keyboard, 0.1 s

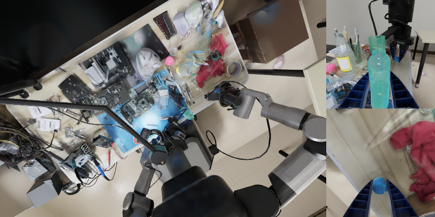R 460 973 -175, 0 100 1, -8 -1 100, 27. L 274 903 -275, 64 3 76, 77 0 -64, 36. Camera 1003, 15 95 -26, 99 -15 0

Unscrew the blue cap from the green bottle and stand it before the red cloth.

R> d1 f2 w1 x27 L> x36
